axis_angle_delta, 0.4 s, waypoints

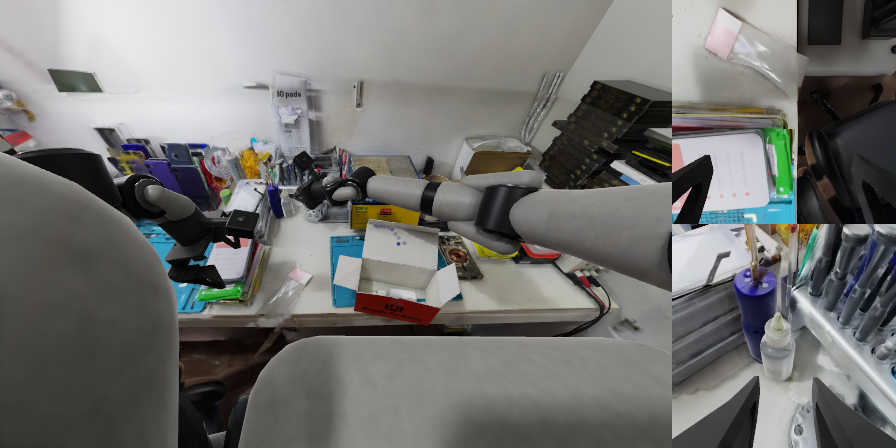R 611 172 117, 50 69 -52, 81 -58 1, 33. L 313 272 183, -1 -24 -97, -100 0 1, 89. Base. Camera 65 62 549, 70 0 -72, 1 -100 0

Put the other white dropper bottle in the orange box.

right position: 0.6 2.1 -0.7; rotation: 0.97 -0.06 0.24 0.9; gripper: 3.7
left rotation: 0.18 -0.15 0.97 0.1; gripper: 8.9
base: 0.0 0.0 0.0
